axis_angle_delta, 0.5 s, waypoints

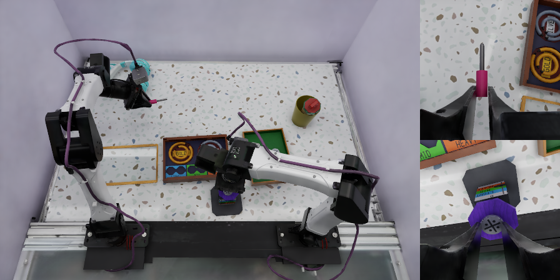R 122 -45 125, 29 -4 -96, -16 -99 -1, 29. L 429 227 145, 23 -83 -51, -96 -27 2, 14. Camera -170 24 964, 48 -1 -88, 0 -100 1

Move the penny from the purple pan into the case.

right position: 0.0 0.0 4.8; rotation: 0.92 -0.39 -0.04 0.3; gripper: 0.0
left position: 0.0 0.0 0.0; rotation: -0.63 -0.74 -0.24 0.1; gripper: 0.0
